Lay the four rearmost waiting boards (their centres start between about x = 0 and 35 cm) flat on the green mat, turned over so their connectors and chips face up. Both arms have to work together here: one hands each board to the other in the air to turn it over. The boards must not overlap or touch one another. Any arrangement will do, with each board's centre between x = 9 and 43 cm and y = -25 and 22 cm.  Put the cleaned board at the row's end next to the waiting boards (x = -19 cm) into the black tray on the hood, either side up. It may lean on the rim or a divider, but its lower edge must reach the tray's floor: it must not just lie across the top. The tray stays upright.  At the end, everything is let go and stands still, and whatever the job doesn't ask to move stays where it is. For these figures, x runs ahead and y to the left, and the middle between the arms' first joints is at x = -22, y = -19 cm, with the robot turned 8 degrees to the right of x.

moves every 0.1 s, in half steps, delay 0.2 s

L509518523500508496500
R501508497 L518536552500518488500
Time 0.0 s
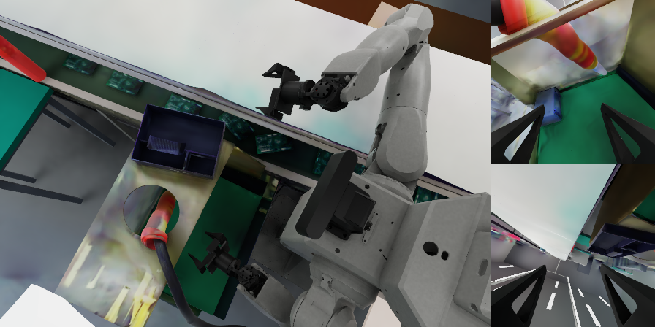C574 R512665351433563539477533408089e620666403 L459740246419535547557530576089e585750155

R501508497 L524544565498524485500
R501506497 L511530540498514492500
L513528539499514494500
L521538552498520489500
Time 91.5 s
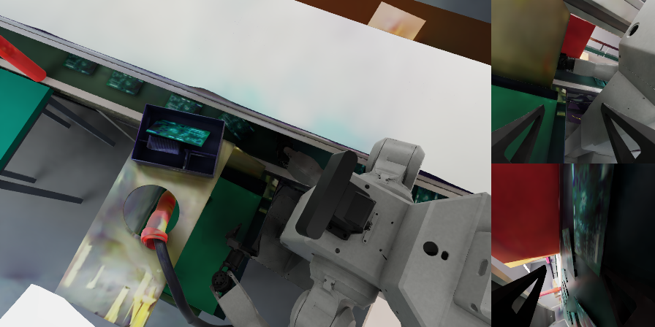C574 R549806394502534594499594466089e621763265 L507765260549520585585469458090e549740130

hold
hold
R502502499499500498460
R502502499499500498460
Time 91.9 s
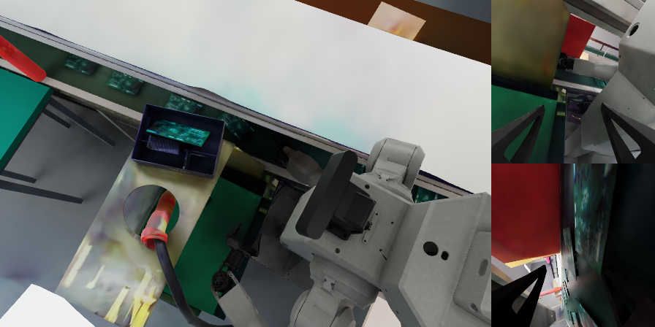C574 R548806394502534594498594466089e620764266 L507765260549520585585469458090e549740130

R501498502500500500460
R501498502500500500460
R500500500500500500461
R500500500500500500478
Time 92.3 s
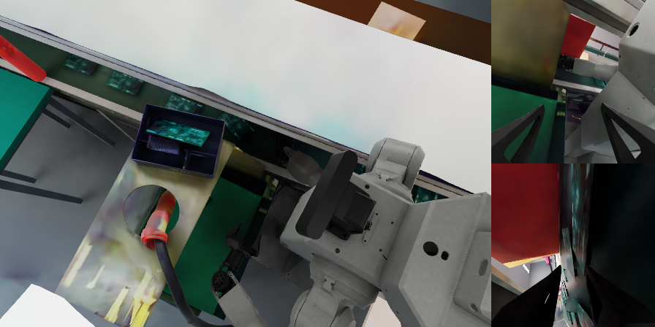C574 R548807394502535594499594465031e620764266 L507765260549520585585469458090e549740130

hold
hold
hold
hold
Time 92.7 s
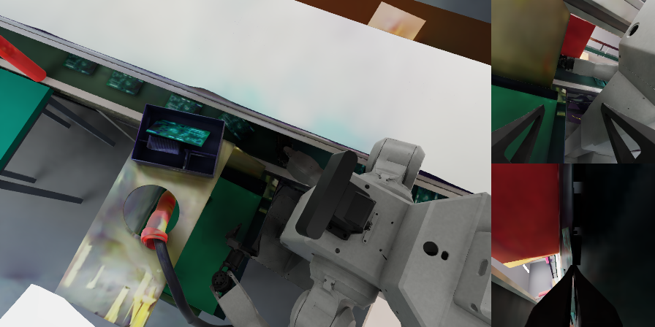C574 R549807394502535594499594465002e621764266 L507765260549520585585469458090e549740130

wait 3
R505496501503500498498e504500500
R516484504512498493498e512496497
R530466508526494485498e524492493
R541448506538490478498e535488489
R547436501546488471498e546482487
R546422492553484467498e555478487
R535416477559476466498e563474484
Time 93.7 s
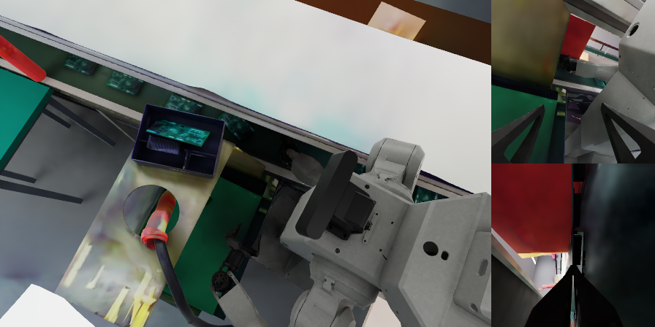C574 R554799395500515599512598485002e626762264 L507765260549520585585469458090e549740130

R524414458561470462498e566468482
R514422436562464459498e568464481
R503432417562458459498e570460480
R497450400559454461498e569458483
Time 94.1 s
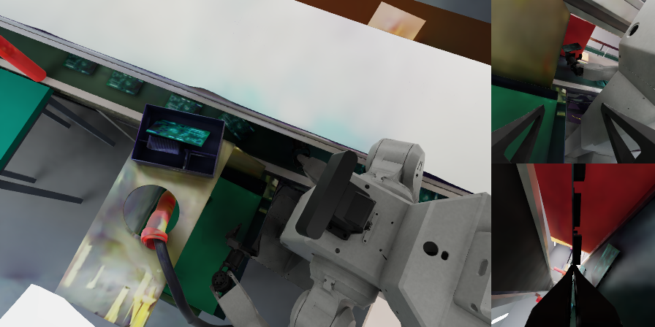C574 R559781389480474595534589531002e637757261 L507765260549520585585469458090e549740130

R494468386552450463498e567456484
R495484376549448465498e563456484
R501498374542448469498e557456487
R508510382534452471498e551458489
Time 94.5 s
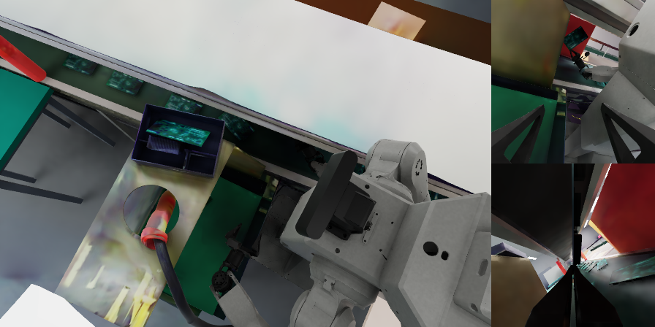C574 R557771367441450563535555576002e650749258 L507765260549520585585469458090e549740130

R514516392529458474498e543462491
R518518411520464479498e534468492
R517514434514472485498e525476495
R511506463509484492498e515486498
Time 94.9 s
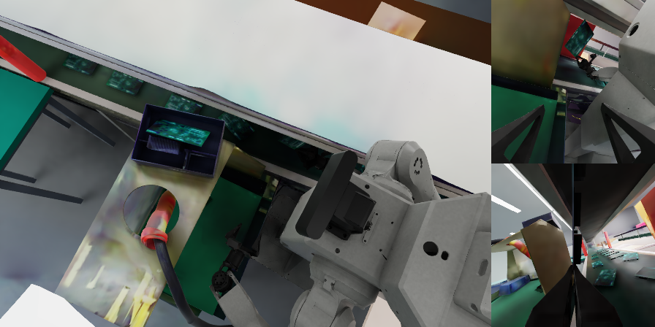C574 R558774343415454526514529595002e659741256 L507765260549520585585469458090e549740130

R504500486503494498498e506494499
hold
R498496501
R498496501
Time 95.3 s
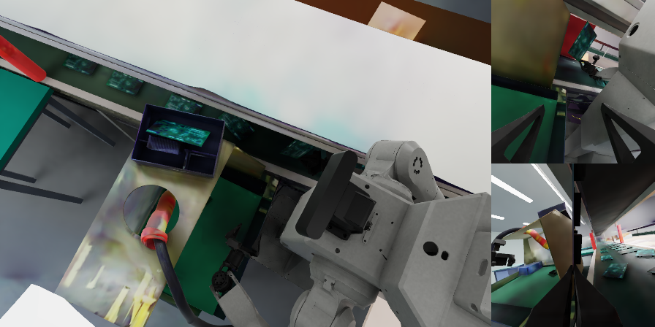C574 R560776336410458515505524597002e663738255 L507765260549520585585469458090e549740130

R498496501
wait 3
R498500497501498497498e499500498
R491504484501492495498e501498497
R483510466505482488498e503498501
R478516450505472481498e505496501
R478522439508464474498e506496503
R481528432510460469498e509494504
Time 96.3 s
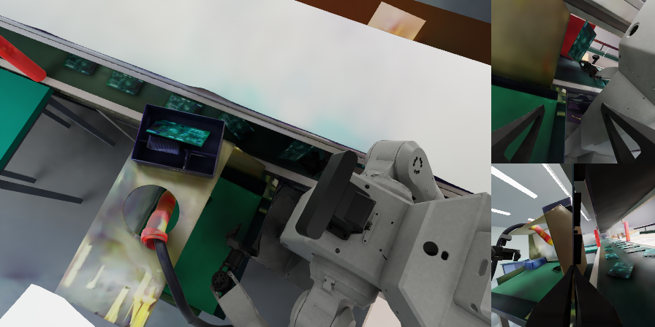C574 R557777332407463506498521598002e663738255 L507765260549520585585469458090e549740130

R488538428509458464498e510494506
R501544430509458460498e512492505
R512552433512460456498e513492506
R521554441512462454498e513492506
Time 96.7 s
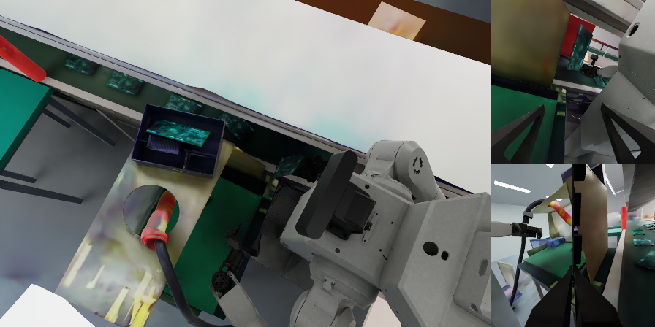C574 R553783317404486475473518595002e664738256 L507765260549520585585469458090e549740130

R531556450511464452498e513492506
R538552462512470454498e510494506
R542548473512474456498e510492506
R545542481511478459498e509492504
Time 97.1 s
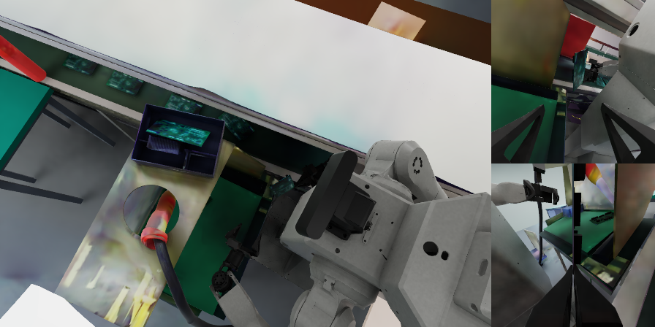C574 R557796305416522450454522586002e666737257 L507765260549520585585469458090e549740130

R541536490511484463498e509494504
R535526496510490469498e508494502
R530520499508492477498e508494502
R520510498504496486498e505496501
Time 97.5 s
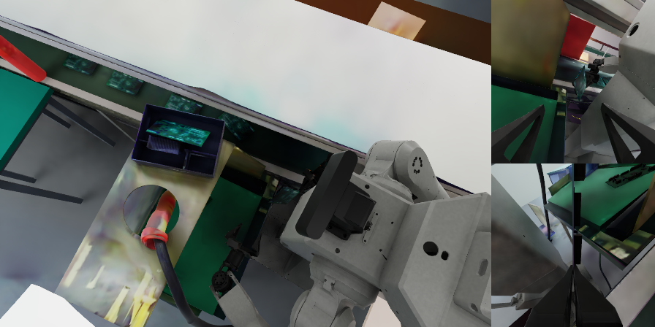C574 R565804302434548442450529581002e667736258 L507765260549520585585469458090e549740130

R509504499e503496501
R505500497
R505502497
R505502497
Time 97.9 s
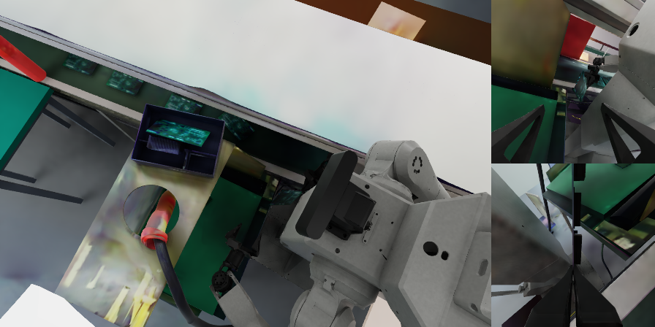C574 R568806302440555442450531581002e668736259 L507765260549520585585469458090e549740130

R503502498
R503502498
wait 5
L517506525494512506500
L533514548488522511500
L527506551491522512500
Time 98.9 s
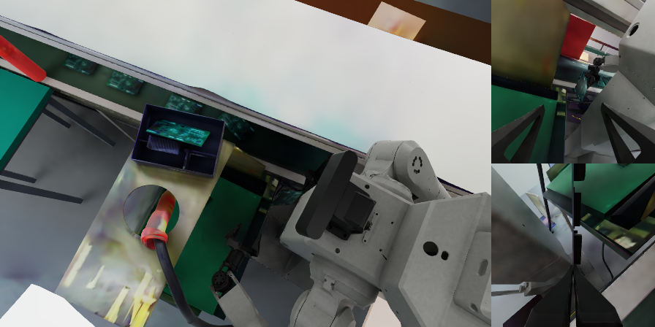C574 R568806302440555442450531581002e668735259 L508766260549521584585468458090e548741131

L513500546494520513500
L505500529494512510500
L518504536493516508500
L512506525493512508500
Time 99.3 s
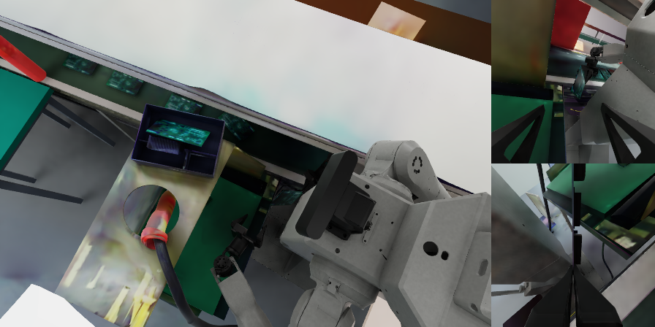C574 R568806302440555442450531581002e668735259 L514769269559531575581470449090e539745136

L509500523497510506500
L508504526493514508500
L515506526493514508500
L518506536494518510500
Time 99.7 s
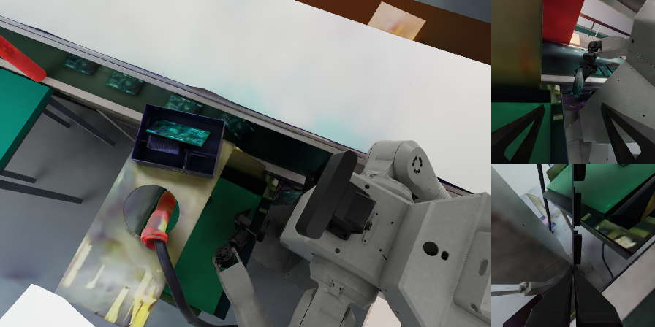C574 R568806302440555442450531581002e668735259 L518771274563536568577471444090e533748140

L507506528494514510500
L517508534492518509500
L510504524493514508500
L514508531493518511500
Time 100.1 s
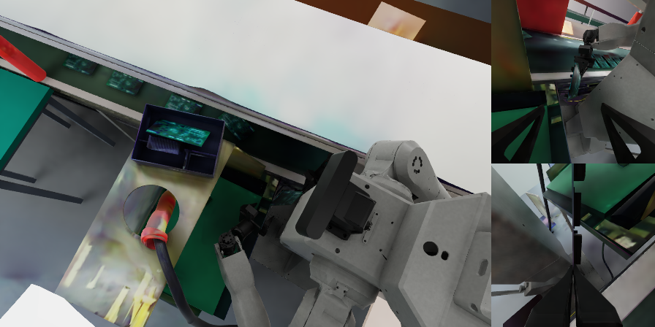C574 R568806302440555442450531581002e668735259 L523773279569544558572471437090e526751146

L509506523495512507500
L515512530493518511500
L526516533487526514500
L531522538485532518500
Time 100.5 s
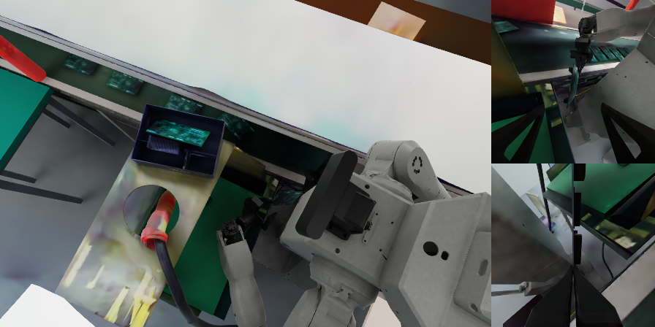C574 R568806302440555442450531581002e668735259 L527776283572550548566471430090e519754154

L523514540488530516500e436514581
L511510531492520514500e446506559
L506510522496510509500
L509510516499506505500
